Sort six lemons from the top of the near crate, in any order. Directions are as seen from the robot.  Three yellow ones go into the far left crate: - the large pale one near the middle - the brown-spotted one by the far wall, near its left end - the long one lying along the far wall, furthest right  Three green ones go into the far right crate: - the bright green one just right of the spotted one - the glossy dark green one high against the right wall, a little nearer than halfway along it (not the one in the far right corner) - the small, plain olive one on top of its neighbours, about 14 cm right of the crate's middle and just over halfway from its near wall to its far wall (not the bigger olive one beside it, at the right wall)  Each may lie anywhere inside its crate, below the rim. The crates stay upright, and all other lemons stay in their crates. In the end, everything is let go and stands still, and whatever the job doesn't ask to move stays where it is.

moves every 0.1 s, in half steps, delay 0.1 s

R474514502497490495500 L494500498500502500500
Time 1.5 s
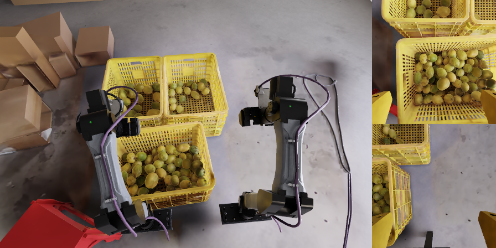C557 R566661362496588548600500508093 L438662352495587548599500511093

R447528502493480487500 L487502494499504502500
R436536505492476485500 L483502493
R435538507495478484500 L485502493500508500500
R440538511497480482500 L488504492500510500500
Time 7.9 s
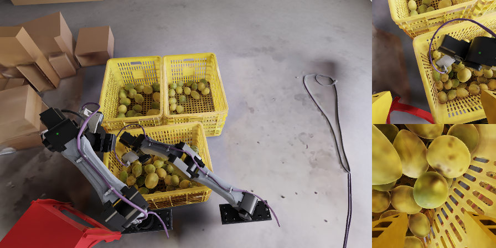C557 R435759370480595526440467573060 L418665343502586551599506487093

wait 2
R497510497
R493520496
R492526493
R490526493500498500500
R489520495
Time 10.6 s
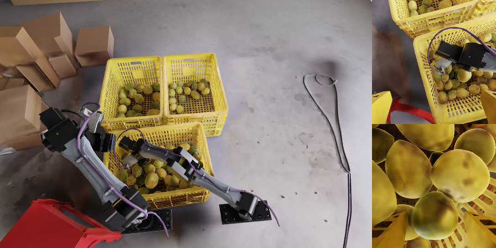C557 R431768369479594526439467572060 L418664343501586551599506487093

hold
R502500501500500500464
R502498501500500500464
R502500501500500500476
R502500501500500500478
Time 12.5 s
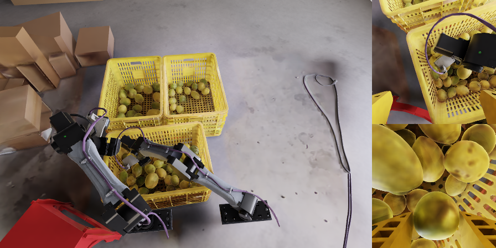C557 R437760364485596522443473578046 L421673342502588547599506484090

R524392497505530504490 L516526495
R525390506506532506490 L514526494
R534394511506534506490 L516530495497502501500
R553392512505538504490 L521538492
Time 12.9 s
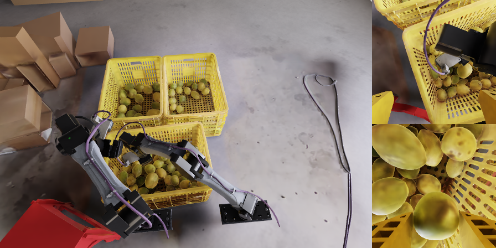C557 R443749362489597522453475585046 L422677342502589545598507482089

R538402514507532504490 L518528495
R539398524506532506490 L519532493497500503500
R550400534506536506490 L519534493497500503500
R568398536505540506490 L523542493495502503500
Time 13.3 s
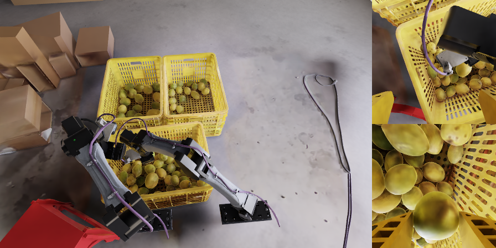C557 R448740361492597522463477590046 L424681342503590543598507480089

R557410532507532504490 L517532493
R554406535508532507490 L517534493
R554408535508532509490 L517538493497500503500
R568406536506536506490 L524548491
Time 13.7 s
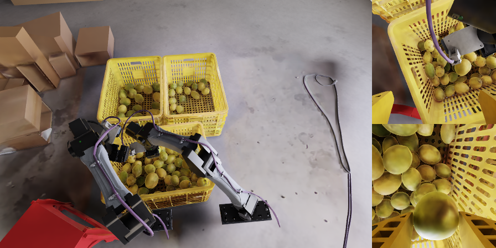C557 R457732364494597522476477594046 L427686341503591541597507479089

R553418533506530506490 L517536493
R554416535506530508490 L517538493497500503500
R558418535506530508490 L517540493497502503500
R571416534506532508490 L524550491
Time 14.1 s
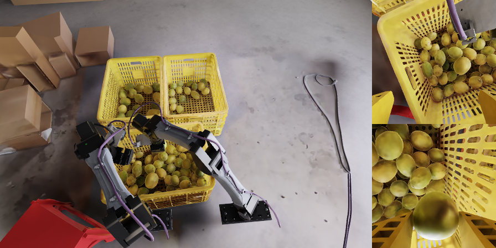C557 R465725368496597522489478597046 L429692341503592539597507477089

R577410543505536510490 L524556489495502503500
R578408545507536511490 L524558491496502505500
R572414543507536513490 L523558493496502505500
R574424544505534512490 L524560491496502505500
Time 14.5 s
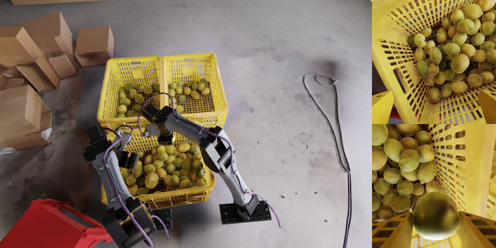C557 R476717375497597523504477597046 L433700339503593536596507473089

R574430544505534512490 L524562491496502505500
R572436545505532512490 L524560491
R571438547506532514490 L524562491498502506500
R571440549506532514490 L523564493498502506500
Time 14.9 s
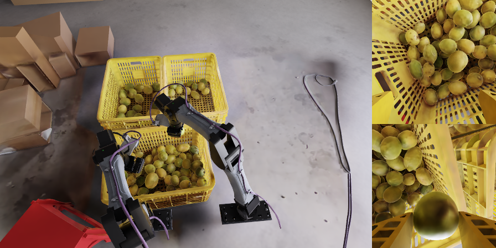C557 R488711382498597524519477595046 L437709338503595532595507470089

R565442547508530515490 L521564492498502506500
R566446552510530516490 L521568492498502506500
R565446554509530518490 L524572491498502506500
R559448552511528518490 L523570493498502506500
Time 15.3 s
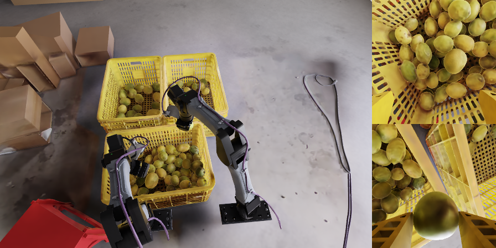C557 R499709390498597524533478592046 L441719337503595530594508466089

R560450556511530518490 L524574491498502506500
R558448562513530519490 L523580493498504506500
R550448562515528519490 L522582490496504505500
R552448570519528520490 L520586489496504507500
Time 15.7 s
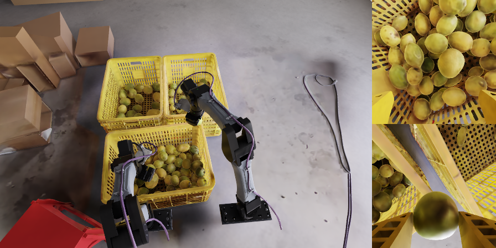C557 R511709396498597523546481587046 L446730336503596528592508461089

R548448575521526521490 L519584493498504508500
R540448579523526520490 L519580493500504508500
R522448570524518518490 L510556495502500507500
R513456565522516517490 L505546497505500506500
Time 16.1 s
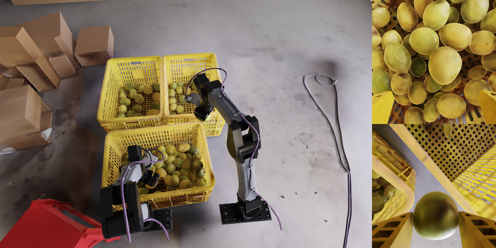C557 R521708402496597524557482580046 L450742334502597524590509456089

R510466557519514514490 L503542499505500506500
R511466560519514514490 L505548489501504504500
R513470560519514514490 L507544485
R511474558517514512490 L504536487501502504500
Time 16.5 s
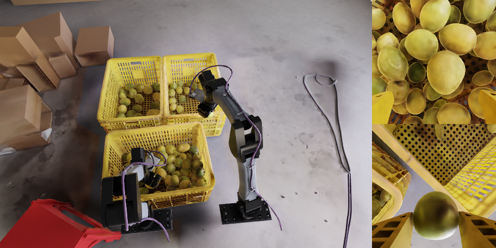C557 R524706405494596527561482577046 L450747335501597526589511455089

R508478555515512511490 L505532489
R504476554515512511490 L505530485501504504500
R505476552517512512490 L503530482
R507474550518512510490 L504530480
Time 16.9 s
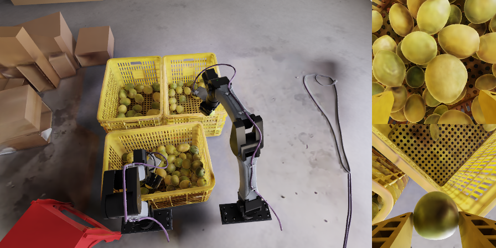C557 R527706408493596527564483575046 L451751336500596528588513454089

R506476548516510509490 L504528480497502503500
R503476545516510509490 L504522480497502503500
R497476543516508509490 L503516478
R495476542517506507490 L503514478
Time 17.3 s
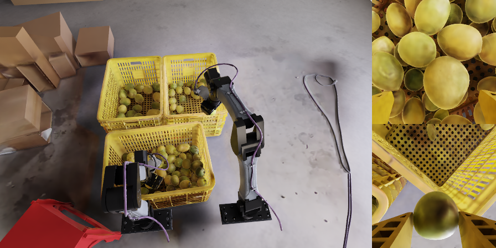C557 R528706409493596528566483573046 L451753337500596528588514454089

R496476541515506507490 L504514474493502502500
R496476541515506507490 L503516471493502502500
R498478535513506506490 L503516471493500502500
R499484523509504505490 L501514475493500502500
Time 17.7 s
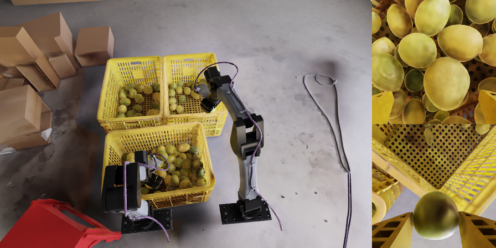C557 R528705412492595532567482572046 L451753336500596528587514453089

R500492513505502504490 L502506486
R498498506
hold
hold
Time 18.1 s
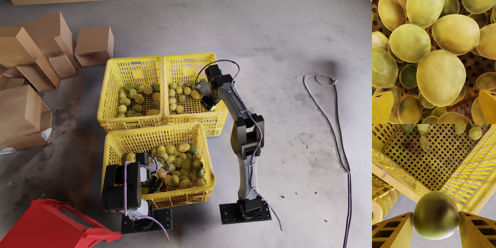C557 R528703414490593535569481570046 L451755334499597526587514452089

hold
hold
hold
hold
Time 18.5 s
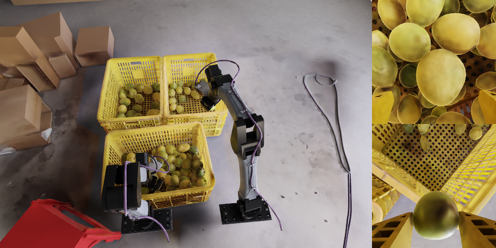C557 R528703414490593535569481570046 L451755334499597526587514453089

R494508527503500503490 L502506501496502499500
R485518554506500508490 L501512503494502500500
R481528576509500513490 L503518503490504499500
R487526557505500510490 L501512509494504500500
